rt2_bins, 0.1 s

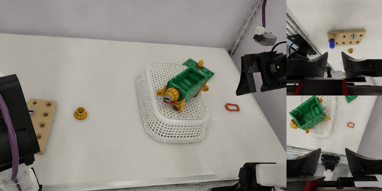R 219 -300 267, 56 11 -82, 18 -98 0, 90. L 219 366 134, 5 2 -100, 99 -15 5, 52. Camera -249 190 731, 66 -24 -71, -15 -97 19

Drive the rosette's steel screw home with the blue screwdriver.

0 128 128 128 128 128 128 0 129 128 128 128 128 128 109
